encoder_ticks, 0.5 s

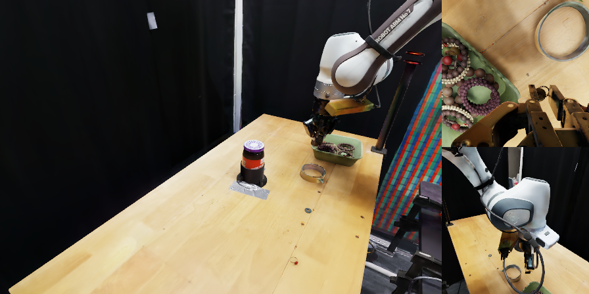R joints -9 16 -1 -129 0 148 23, 537 -104 99, 2 -3 -100, 57 82 -1, 20. Camera 357 658 484, 55 -67 -50, -78 -63 -1
1940,2234,2037,577,2051,3734,2310,20

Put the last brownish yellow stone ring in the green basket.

1874,2272,2026,653,2080,3678,2203,0
